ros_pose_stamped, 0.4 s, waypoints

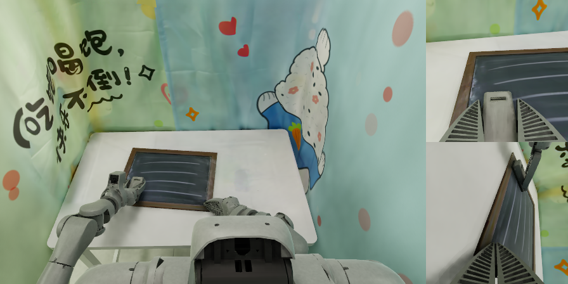R 429 65 19, 57 62 -53, 53 21 82, 0. L 521 358 31, 78 -9 -62, -12 -99 0, 57. Camera -117 32 960, 68 1 -73, -1 -100 -1
right_pose: {position: {x: 0.4290, y: 0.0646, z: 0.0190}, orientation: {x: 0.420, y: 0.767, z: 0.470, w: 0.117}}
right_gripper: {position: 0.0000}
left_pose: {position: {x: 0.5209, y: 0.3581, z: 0.0310}, orientation: {x: 0.897, y: -0.054, z: 0.438, w: 0.026}}
left_gripper: {position: 0.0565}

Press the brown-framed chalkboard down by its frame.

right_pose: {position: {x: 0.4276, y: 0.0597, z: 0.0281}, orientation: {x: 0.424, y: 0.770, z: 0.463, w: 0.116}}
right_gripper: {position: 0.0021}
left_pose: {position: {x: 0.5206, y: 0.3583, z: 0.0410}, orientation: {x: 0.897, y: -0.054, z: 0.438, w: 0.026}}
left_gripper: {position: 0.0543}
